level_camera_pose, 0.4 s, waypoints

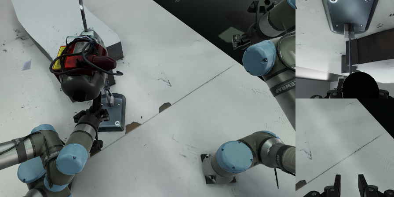R 369 496 576, -4 87 49, 100 2 5, 30. L -226 667 385, -5 54 84, -100 0 -6, 38. Camera 925, -1 84 55, 100 1 0
R592624394496587549600502505030 L443667346495554584400500494038

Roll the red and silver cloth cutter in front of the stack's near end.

R592624394496587549600502505029 L442667346495554584400500494028
